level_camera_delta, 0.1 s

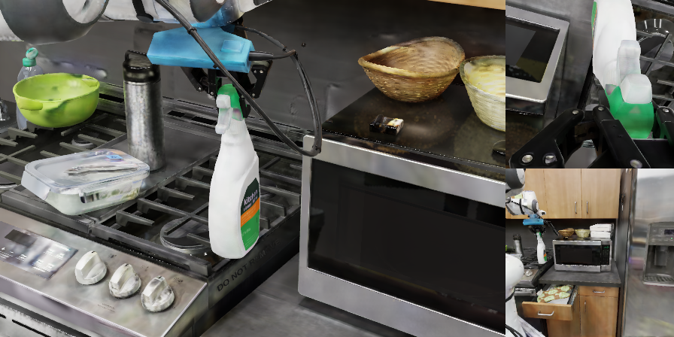R -29 403 1120, 13 93 34, -93 1 36, 35. Camera 768, 0 41 91, 100 0 0

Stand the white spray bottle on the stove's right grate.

R480489536502486501465
